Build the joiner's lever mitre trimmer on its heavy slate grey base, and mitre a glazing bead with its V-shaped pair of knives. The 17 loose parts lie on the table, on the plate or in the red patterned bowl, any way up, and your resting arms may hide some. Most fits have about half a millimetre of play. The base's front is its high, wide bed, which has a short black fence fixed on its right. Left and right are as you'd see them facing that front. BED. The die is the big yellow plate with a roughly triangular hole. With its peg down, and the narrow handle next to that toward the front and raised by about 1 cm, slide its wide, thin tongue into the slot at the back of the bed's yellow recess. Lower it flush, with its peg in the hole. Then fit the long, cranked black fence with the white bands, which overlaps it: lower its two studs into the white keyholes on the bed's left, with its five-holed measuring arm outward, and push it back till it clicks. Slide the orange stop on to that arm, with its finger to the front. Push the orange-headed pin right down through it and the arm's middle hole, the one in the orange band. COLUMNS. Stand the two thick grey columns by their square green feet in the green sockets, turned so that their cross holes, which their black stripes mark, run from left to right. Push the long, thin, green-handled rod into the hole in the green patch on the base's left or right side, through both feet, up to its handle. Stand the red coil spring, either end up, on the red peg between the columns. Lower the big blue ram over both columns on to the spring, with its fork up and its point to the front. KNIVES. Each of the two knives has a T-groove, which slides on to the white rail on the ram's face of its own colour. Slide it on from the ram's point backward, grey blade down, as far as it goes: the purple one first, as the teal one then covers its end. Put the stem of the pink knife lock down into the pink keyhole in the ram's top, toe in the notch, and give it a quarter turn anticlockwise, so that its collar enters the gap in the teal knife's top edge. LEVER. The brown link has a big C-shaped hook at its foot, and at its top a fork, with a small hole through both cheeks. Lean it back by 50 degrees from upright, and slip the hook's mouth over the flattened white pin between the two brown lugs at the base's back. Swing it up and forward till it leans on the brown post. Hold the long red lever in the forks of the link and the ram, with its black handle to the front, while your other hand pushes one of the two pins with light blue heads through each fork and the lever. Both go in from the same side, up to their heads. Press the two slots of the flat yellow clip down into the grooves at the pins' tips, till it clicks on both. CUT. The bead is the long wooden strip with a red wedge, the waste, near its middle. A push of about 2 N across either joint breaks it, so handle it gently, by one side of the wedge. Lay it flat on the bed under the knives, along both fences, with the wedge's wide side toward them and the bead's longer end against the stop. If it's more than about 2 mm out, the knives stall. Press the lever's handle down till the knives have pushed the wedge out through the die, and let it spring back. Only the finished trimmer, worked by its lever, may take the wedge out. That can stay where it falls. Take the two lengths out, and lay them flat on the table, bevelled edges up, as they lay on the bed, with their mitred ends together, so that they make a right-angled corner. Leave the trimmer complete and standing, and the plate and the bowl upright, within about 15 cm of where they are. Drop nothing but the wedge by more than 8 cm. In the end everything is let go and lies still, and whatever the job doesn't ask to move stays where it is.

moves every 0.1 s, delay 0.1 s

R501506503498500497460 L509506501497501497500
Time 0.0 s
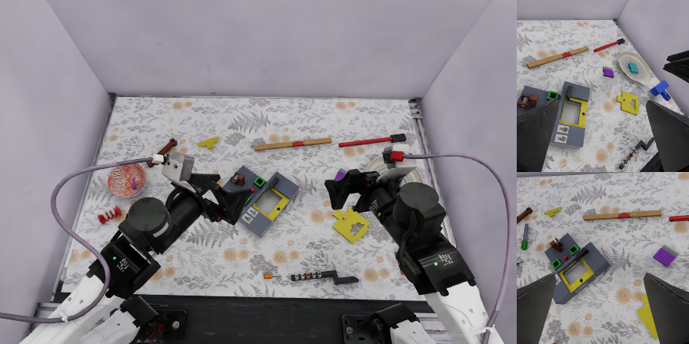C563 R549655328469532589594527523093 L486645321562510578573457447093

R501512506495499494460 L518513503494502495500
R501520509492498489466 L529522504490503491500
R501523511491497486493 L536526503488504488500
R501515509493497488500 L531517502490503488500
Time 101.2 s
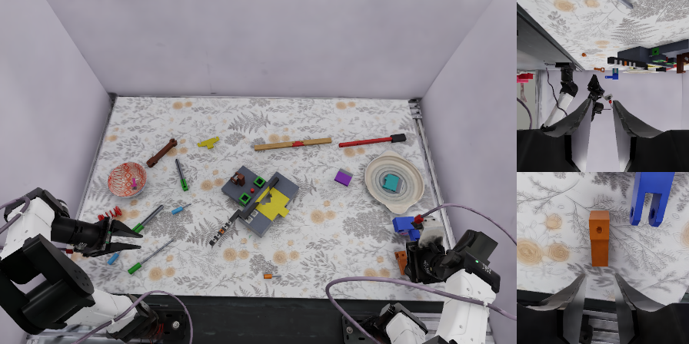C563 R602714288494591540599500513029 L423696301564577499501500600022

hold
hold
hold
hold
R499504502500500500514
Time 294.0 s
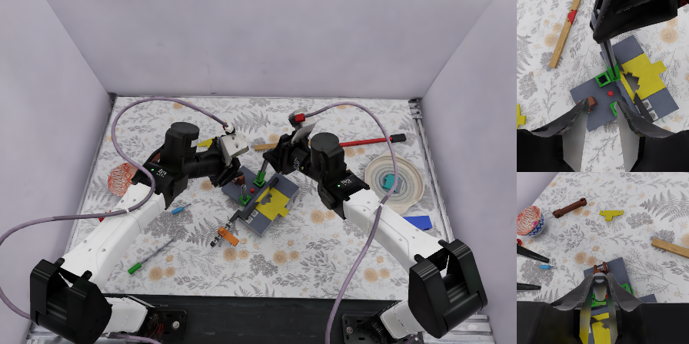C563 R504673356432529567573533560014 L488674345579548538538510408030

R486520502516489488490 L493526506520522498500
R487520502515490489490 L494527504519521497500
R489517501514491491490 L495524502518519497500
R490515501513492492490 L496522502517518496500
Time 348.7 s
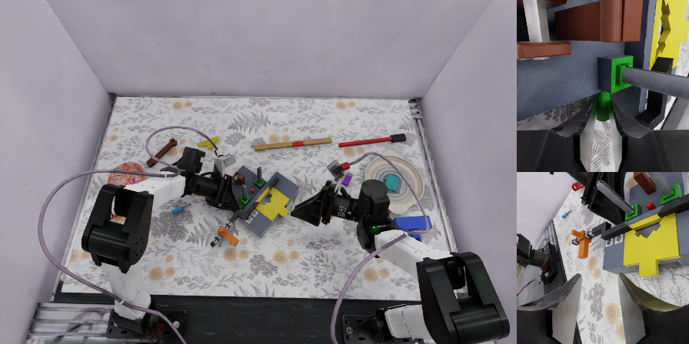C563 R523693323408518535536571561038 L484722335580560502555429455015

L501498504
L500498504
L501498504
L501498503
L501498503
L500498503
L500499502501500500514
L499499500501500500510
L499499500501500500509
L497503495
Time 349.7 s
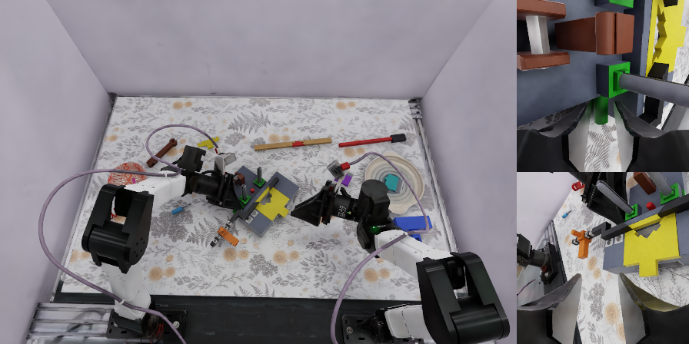C563 R523693323408518535536571561038 L485721336580560504555430455025

L495504493
L495504493
L495504493
L495504493
L496504493
L496504493
L496504493
L496503494
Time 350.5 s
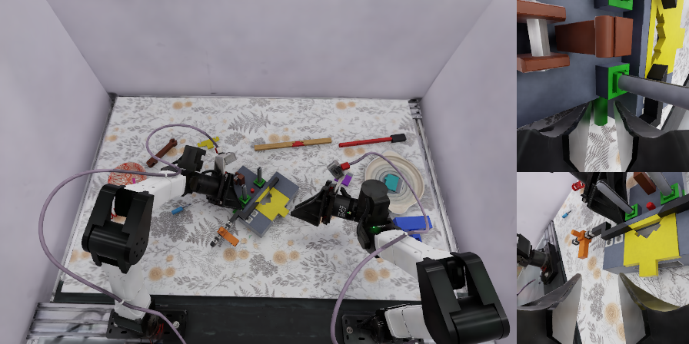C563 R523693323408518535536571561038 L485721336580560504555430455025

L497502495
L499500496
L499500497
L499499498
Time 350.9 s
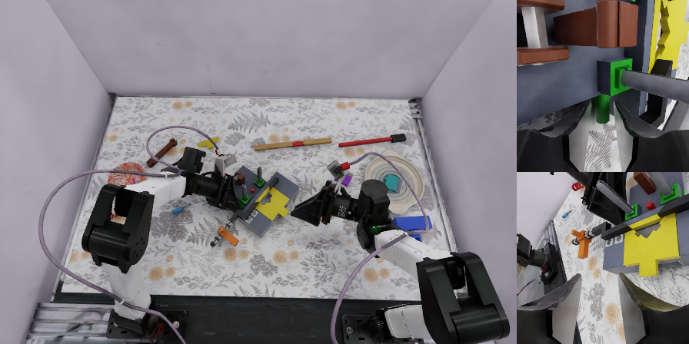C563 R523693323408518535536571561038 L485722335580560503555430454025

hold
hold
hold
hold
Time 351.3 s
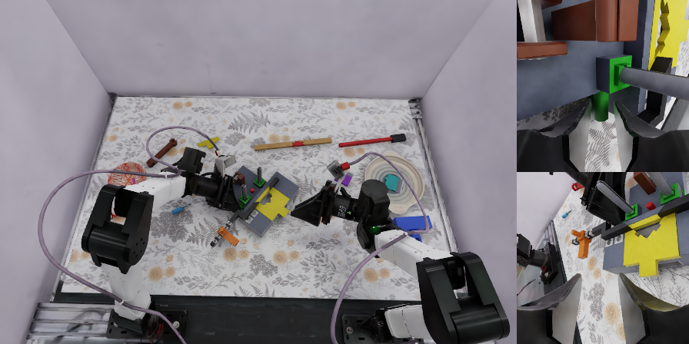C563 R523693323408518535536571561038 L484722334580560502555430455025

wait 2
R496499501504498499500 L495497501
R491497501508497498500 L491494501
R485495503514496497500 L486490501
R480493506520495495500 L483487501
R475490509526494495500 L483485501
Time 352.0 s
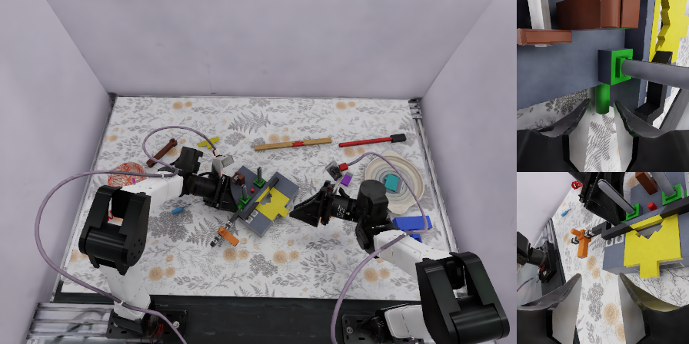C563 R521693323407518533536568564038 L482721334579561503556430455025

R473487513530494495500 L484484501
R472485514532495495500 L487481502
R472484513534495495500 L489479503502501499500
R471482512535495496500 L491477504
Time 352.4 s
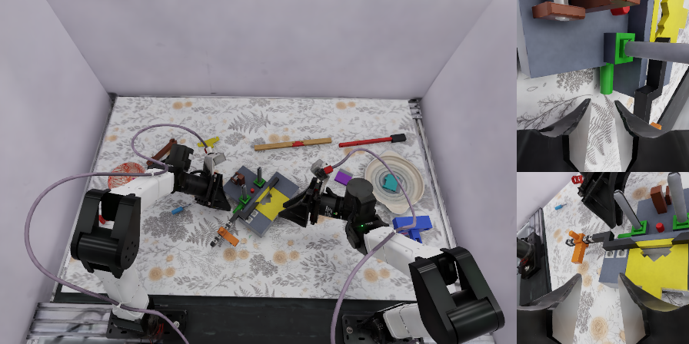C563 R513691324406516530534551579038 L477717334578562503557431456025

R470481512535496496500 L491476506503501500500
R469480511534496497500 L487477509504501502500
R469478510534496498500 L483478510505501504500
R469477509534497499500 L474481511507501508500
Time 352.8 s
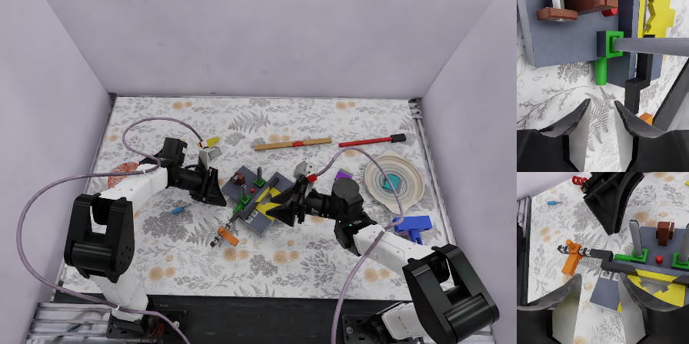C563 R505688324404513526529526592038 L474711336578563505557433453025

R469476508534497499500 L467484512508500511500
R472477507531498500500 L459488512509501514500
R475477507528499500500 L453491512509502516500
R483481508522500501500 L462495509507502514500
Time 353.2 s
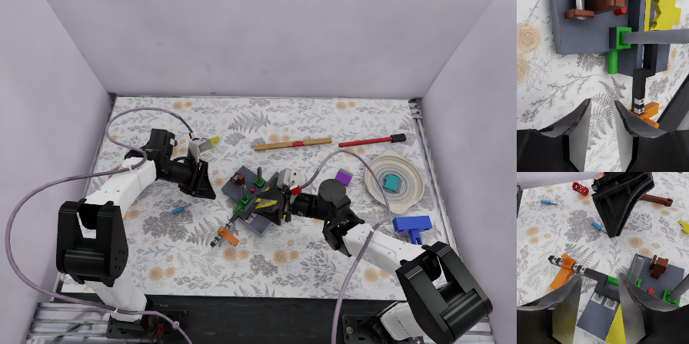C563 R496684324403509523523501597038 L465705340573568511562442448025

R486484507518501501500 L460497506506503515500
R488485506516501501500 L458498503506504516500
R487485505515501501500 L453497504507504517500
R487485504514500502500 L448496504507504518500
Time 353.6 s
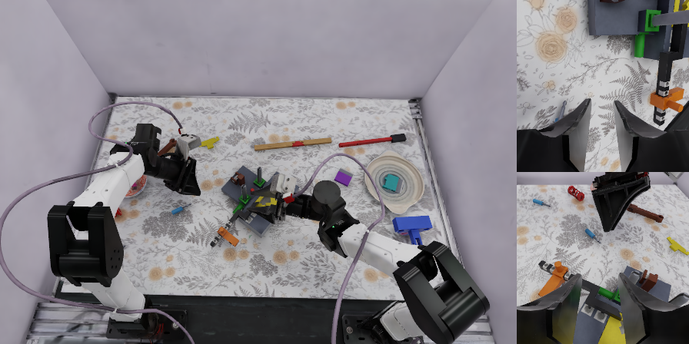C563 R493682324403507523522488597038 L454704342564576514568454443025

R488485505512501502500 L447497502506505518500
R489486505511501502500 L446497501505506519500
R491487505510501502500 L460499500504505515500
R491486505510501502500 L460499497503506515500
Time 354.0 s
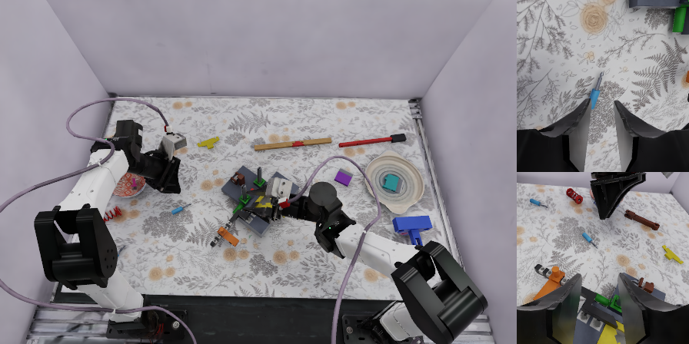C563 R490680324403505522521481596038 L439703344552583518572468438025

R492487505509501502500 L458499495502507515500
R491487504509501502500 L453498495502507516500
R492488504508500502500 L448497494501507517500
R493489504507501502500 L447498492500508518500
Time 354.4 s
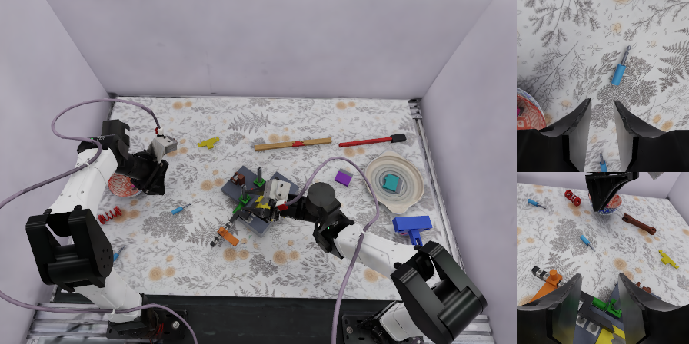C563 R489679324403505522521478595038 L428703343542589518572479433025

R494489505506501502500 L457498492500507515500
R495489505505501502500 L456499490498508515500
R495489504505501502500 L455499488498508516500
R495490504505501502500 L451499486497509517500
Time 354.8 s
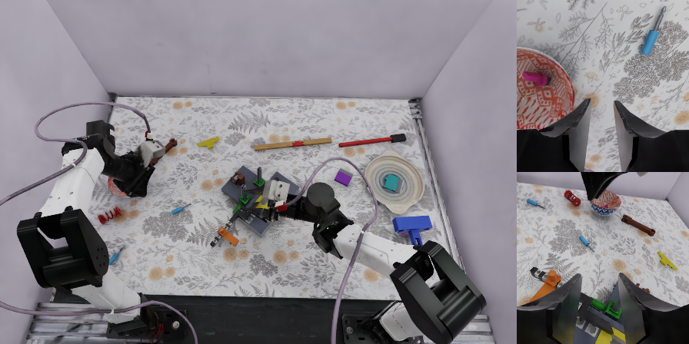C563 R489679324403504522521476595038 L415703341531594517569490429025

R496491503505501502500 L448499484496510517500
R497495502503500501500 L448500482495511516500
R499498502 L449501481494511516500
L450504480492511516500
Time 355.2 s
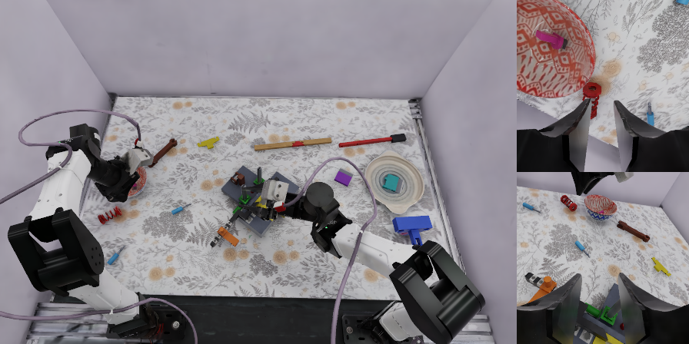C563 R488677325403502523521473594038 L401704337519597513564498424025

L455507480492511515500
L465507483492509511500
L472512483492508509500
L477515483492507507500
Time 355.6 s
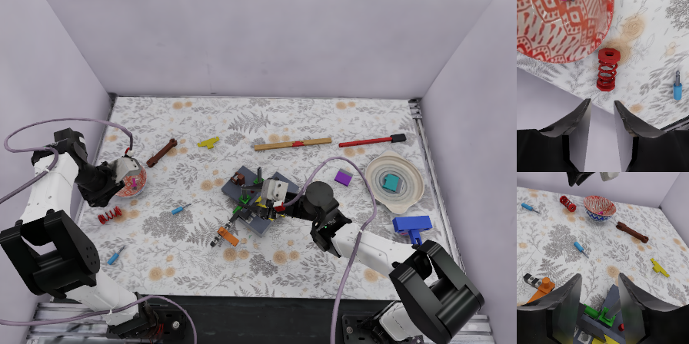C563 R487677325403502523521472594038 L389704333508599509558503418025

L480518484492506506500
L483518487493504505500
L486517490494503504500
L489518492495502503500
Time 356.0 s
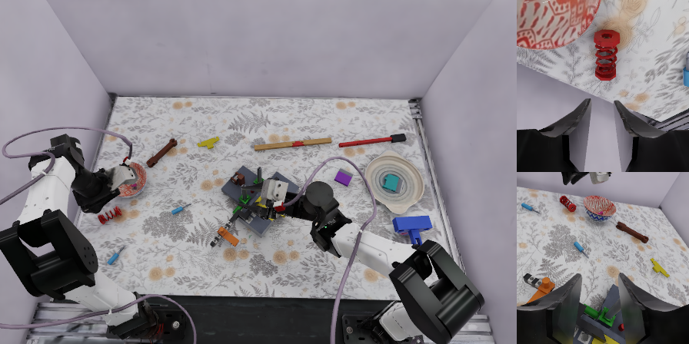C563 R487677325403502523521472594038 L385706330503600505553502415025

L490517493495501503500
L491518493495501502500
L493519493496500502500
L494520493495500501500
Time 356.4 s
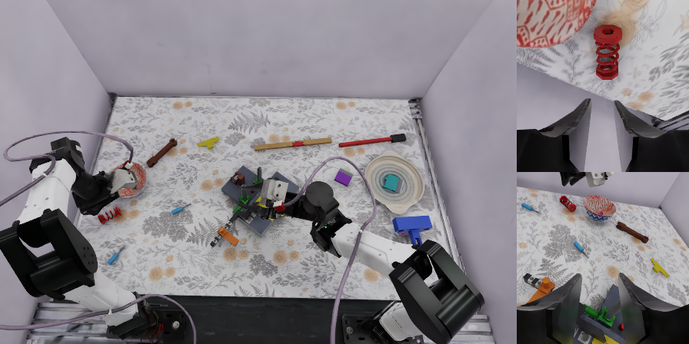C563 R487677325403502523521472594038 L383708329501600504551503414025

L495518494495499501500
L495514496496499501500
L495513495496499500500
L496513494495499500500
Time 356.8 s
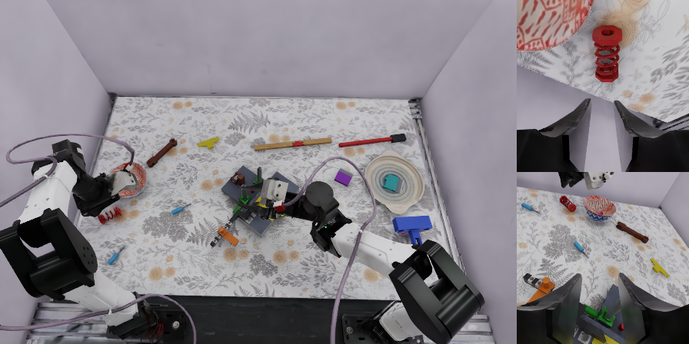C563 R487677325403502523521472594038 L383710329500600504551503414025

L497513494495499500500
L497513494495499500500
L498512494496499500500
L498508495497499500500
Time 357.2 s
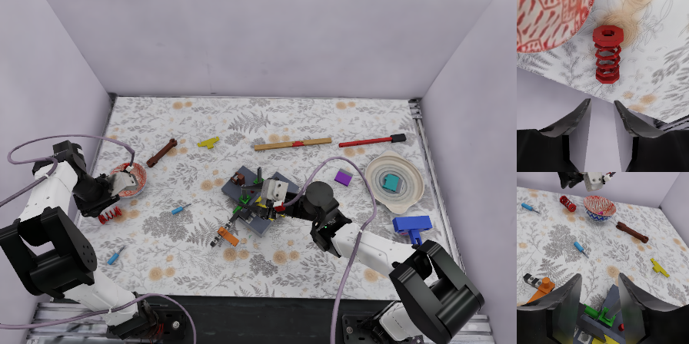C563 R487677325403502523521472594038 L382711328500600502551502414025

L499503497
hold
hold
hold
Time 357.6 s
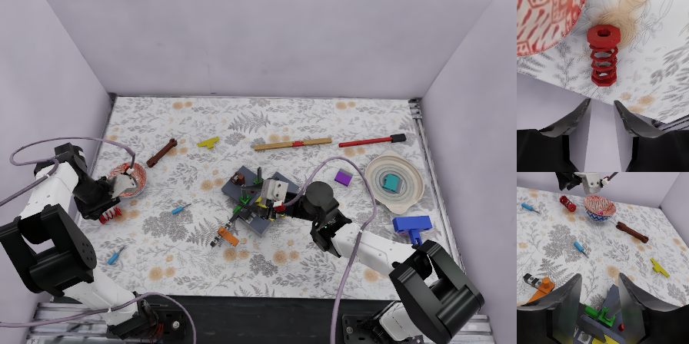C563 R487677325403502523521472594038 L382713327500600500551500414025

L502505501500500500526
L503510502500501500526
L504516502500501499520
L505519502
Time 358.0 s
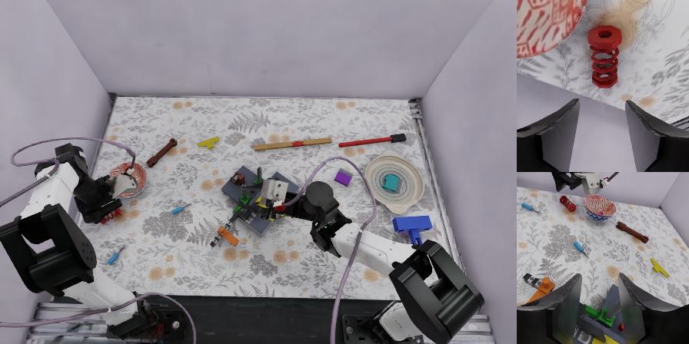C563 R487677325403502523521472594038 L382714327500600500551501414049

L505519503
L504516504
L503512504
L502509504
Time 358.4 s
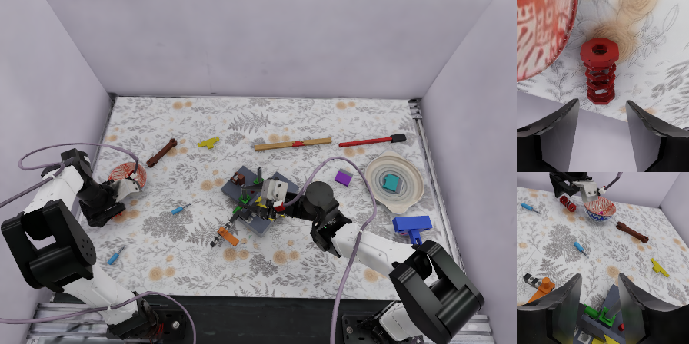C563 R487677325403502523521472594038 L382720326500600499551499414050

L503509504
L503509503
L504509502
L504509502
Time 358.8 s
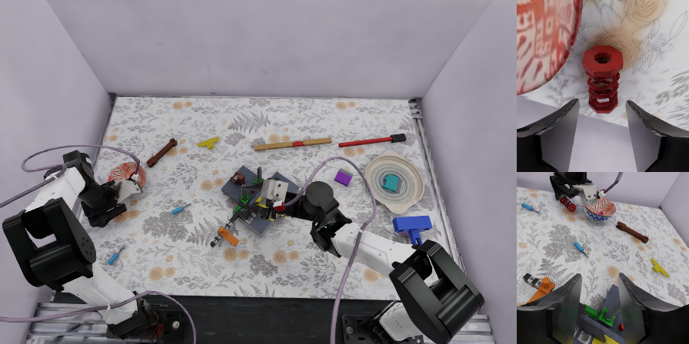C563 R487677325403502523521472594038 L382722327500600500551500414050

L504507502
L504506502
L503504502
L504502502
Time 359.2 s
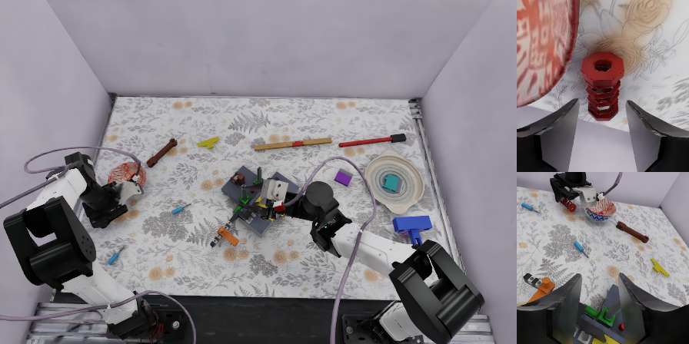C563 R487677325403502523521472594038 L382724327500600500551500414050

L504502502
L504501501
L504501501
L504501501
L504501501
L504501501
L503501501
L502501501
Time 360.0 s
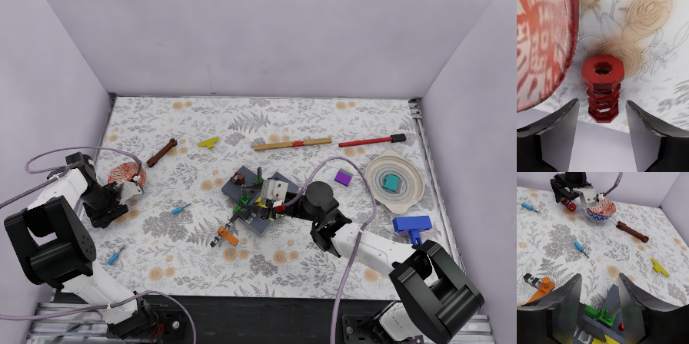C563 R487677325403502523521472594038 L382724327500600500551500414050

hold
hold
hold
hold
L500499500500500500460
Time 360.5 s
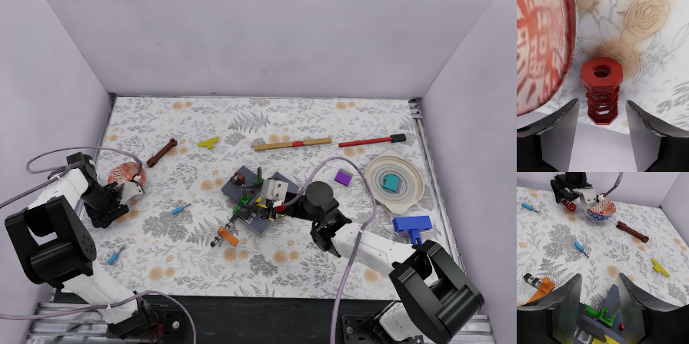C563 R487677325403502523521472594038 L382725327500600500551500414050

L500499500500499500460
L500499500500499500460
L500499500500500500471
L500499500500500500471
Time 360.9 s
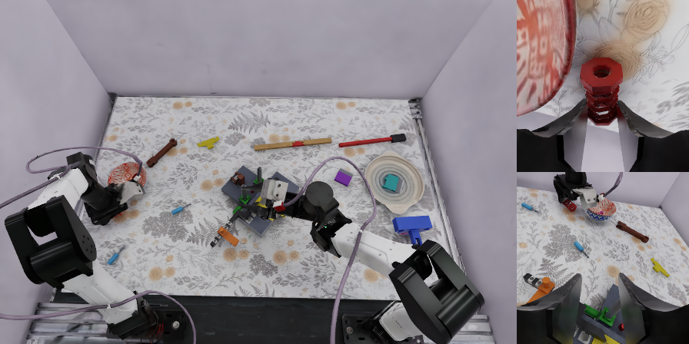C563 R487677325403502523521472594038 L383725327501600500551500414030

L500499500500500500471
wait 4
R500500500500500500509 L499495500
R500500500500501500509 L499490500
R500500500500501500507 L499484500
L499477501
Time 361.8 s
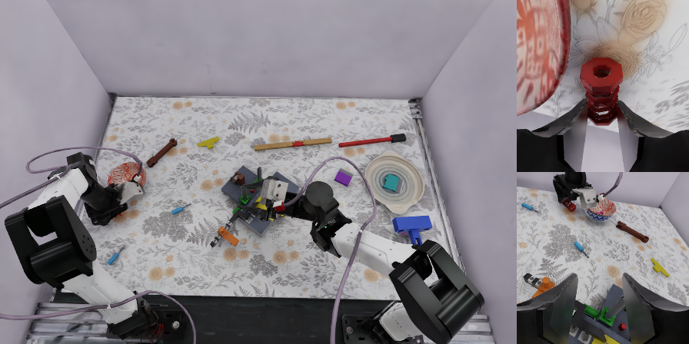C563 R487677325403502523521472594047 L383724327501600499551499414030

L499473502
L500471502502501500490
L502470501502503499490
L505469500502505498490
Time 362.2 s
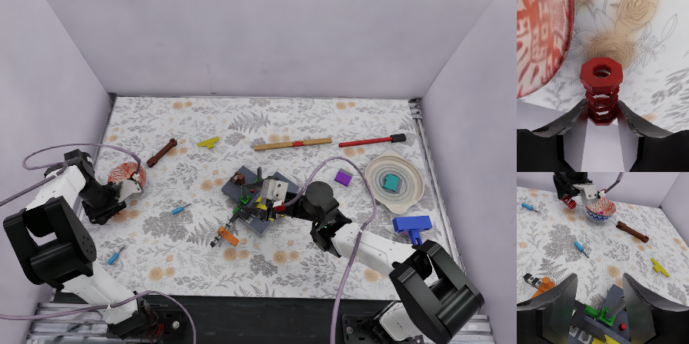C563 R487677325403502523521472594047 L383721327502600498551497414030

L509470499501508497490
L512470498501510496490
L518470498501513494490
L521470498502514492490
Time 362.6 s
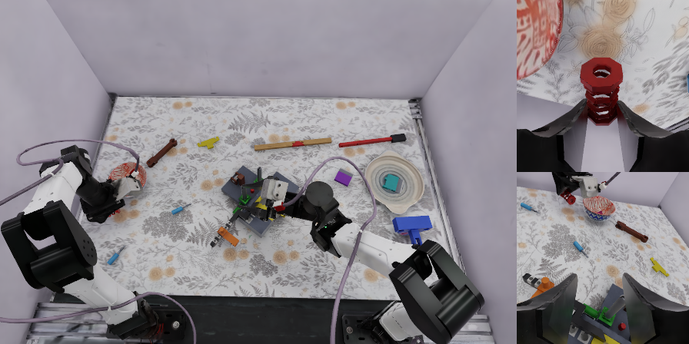C563 R488677325403502523522472594047 L385716326506600496547494412030

L527470499503516491490
L531471499503517489490
L538473500504518488490
L543474501505518486490
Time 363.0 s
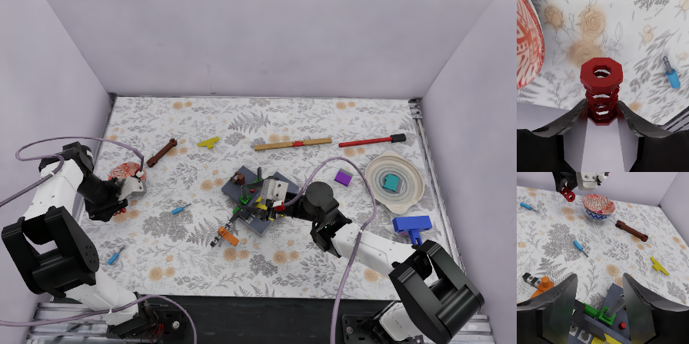C563 R488677325403502524522473594047 L393710325514599495535491407030

L547476502506517486490
L550478503507517485490
L542482503506514487490
L543484503507513486490
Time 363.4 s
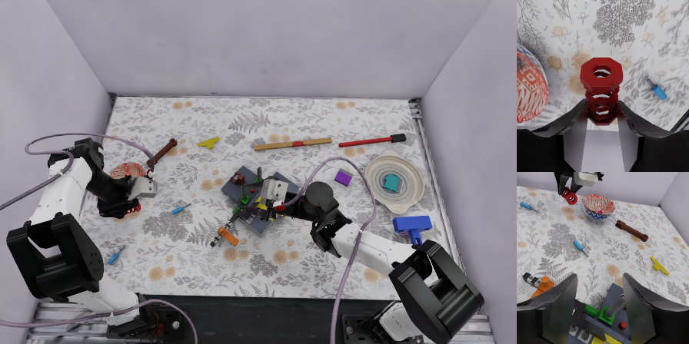C563 R488677325403502524522473594047 L406706326525597495519490402030

L545487503507512486490
L546487503508511486490
L550487503508512484490
L550487504508511483490
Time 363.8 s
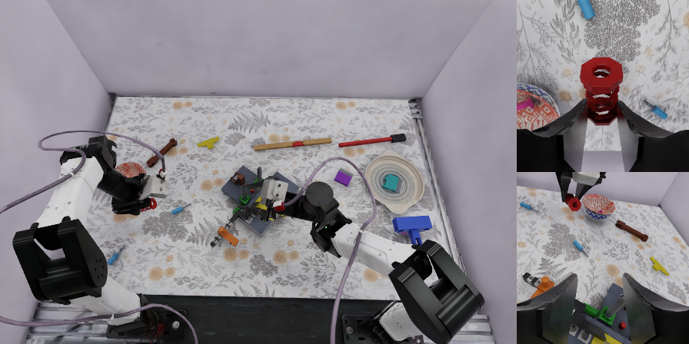C563 R488677325403502524522473594047 L418704328536593496508493401030

L550488505509511483490
L552488505509510483490
L553486506510510482490
L551484508511509482490
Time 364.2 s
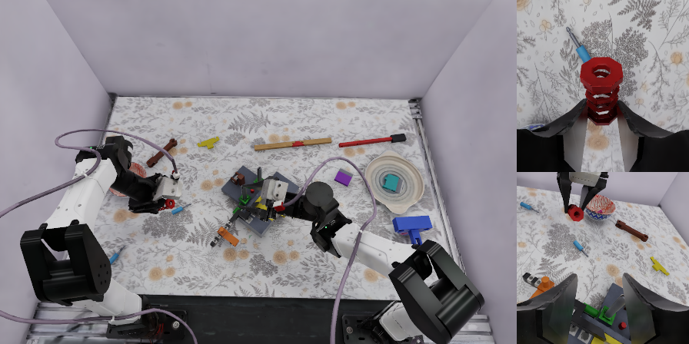C563 R488677325403502524522473594047 L432702328548588495497496400030

L551482509511509481490
L551481508511508480490
L549480508511508481490
L550478507511508480490
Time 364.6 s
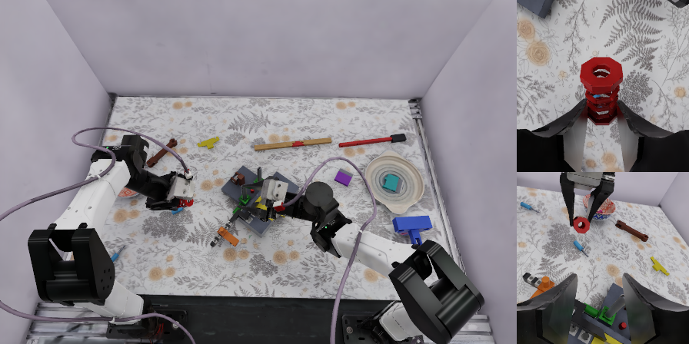C563 R488677325403502524522473594047 L446700329560580495488503401030

L550475506510508479490
L544476505509507480490
L542475504508506481490
L538475504508505482490
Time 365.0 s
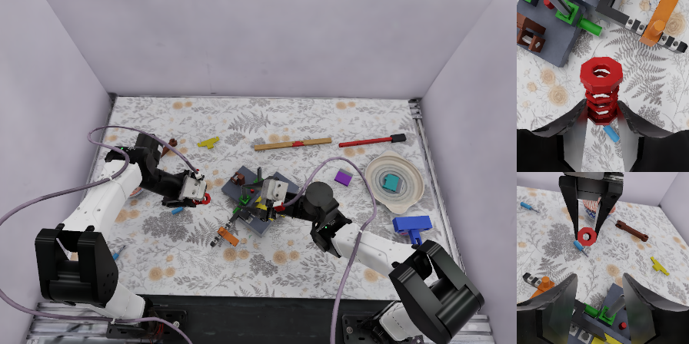C563 R488677325403502524522473594047 L459697330571570494481511402030

L532477503507504484490
L528477502506504485490
L523478501506504487490
L521479500505503488490
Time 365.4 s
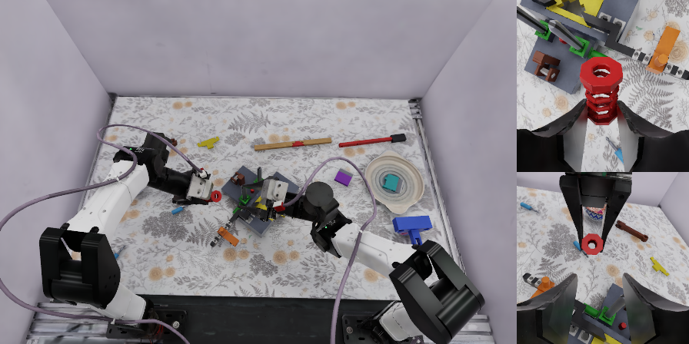C563 R488677325403502524522473594047 L467693331578562492478516404030

L520479501505503489490
L517480501505503489490
L515480501505502490490
L513481501505502491490
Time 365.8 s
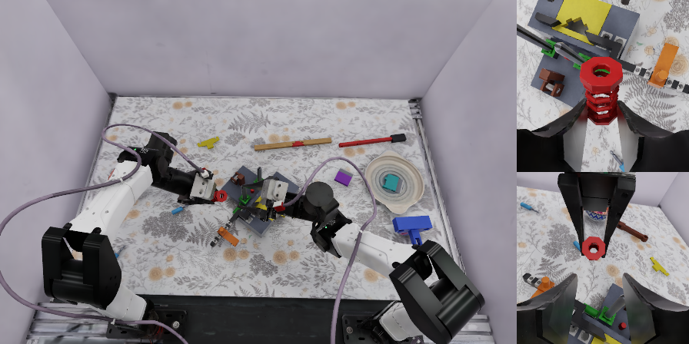C563 R488677325403502524522473594047 L472692330581557491476518405030

L513481501505502491490
L513481501505502491490
L513481501505502492490
L510483501504502493490
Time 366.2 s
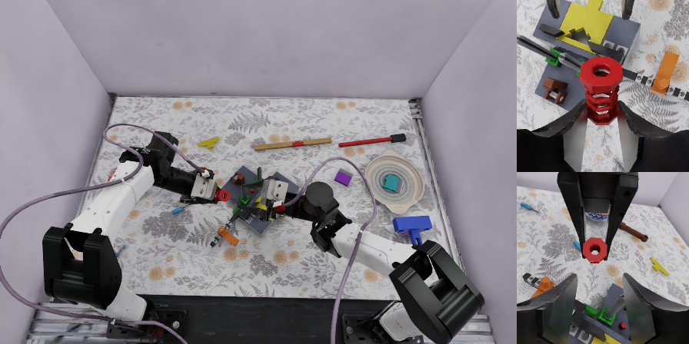C563 R488677325403502524522473594047 L474690330583554490475520405030

L508484501504501494490
L506484502504501494490
L505484502504500494490
L505485502504500494490
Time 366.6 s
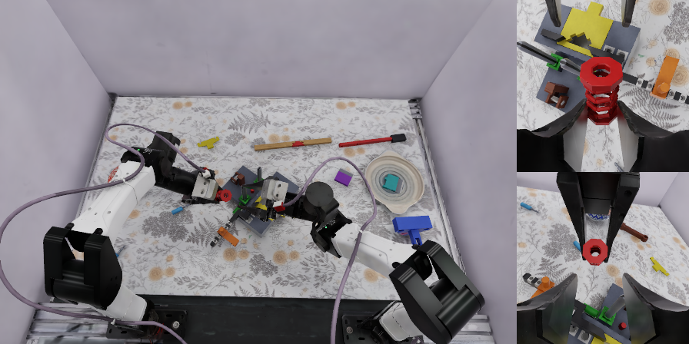C563 R488677325403502524522473594047 L475690330584553489475521405030

L505485502504500495490
L504486501504500496490
L503490501503500497490
L502494501
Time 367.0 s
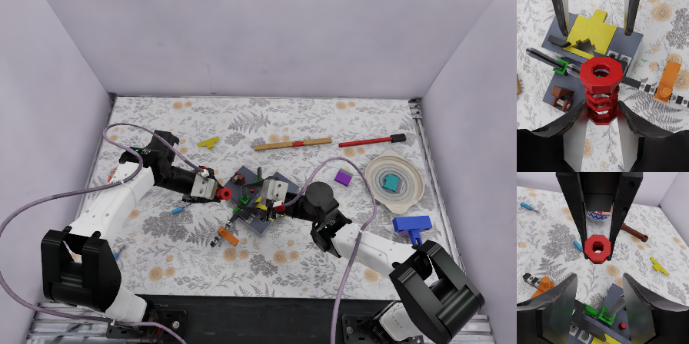C563 R488677325403502524522473594047 L476687330586551491476524406030

hold
hold
L499502500
L499502500
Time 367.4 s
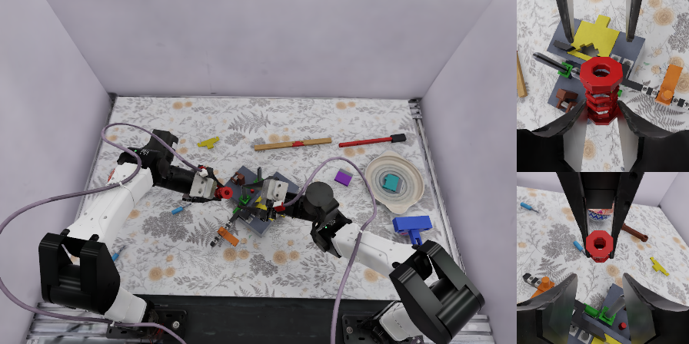C563 R488677325403502524522473594047 L476686330587549491476525406030

L499502500
L499502500
L499502500
L499502500
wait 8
R495499501500500501508
R490498501500500502508
R485497502500500504506
R483496506499501505500
R481496510499502504500
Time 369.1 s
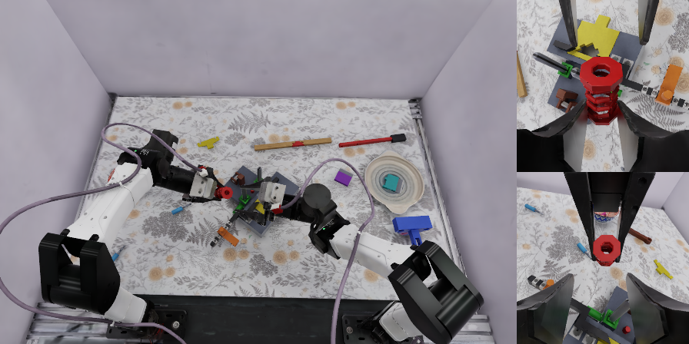C563 R486677323402502522520473594055 L476686330587549491476525406030

R482493513500502504500
R485490512501502504500
R487491512501502504500
R488494511501502503500
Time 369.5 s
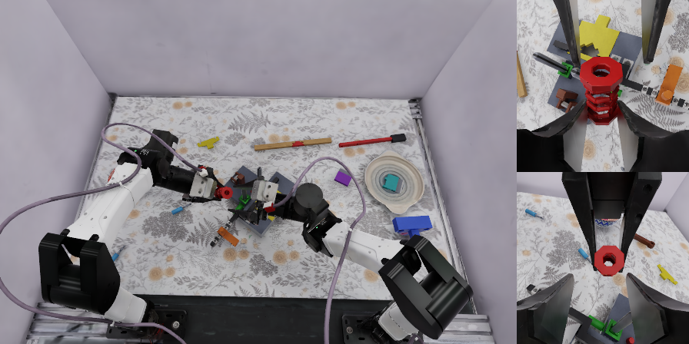C563 R482677324402501522521474594055 L476686330587549491476525406030

R487495511501502503500
R487495510501502503500
R488495510501502502500
R490495510501502502500
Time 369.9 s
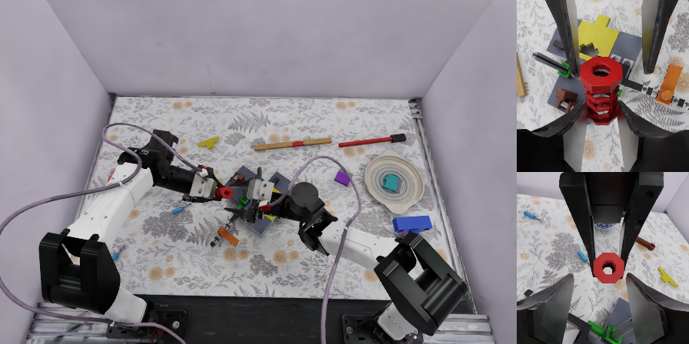C563 R479677325402500522521474594055 L476686330587549491476525406030

R491494510501502502500
R493497510501502502500
R494499509
R495500509
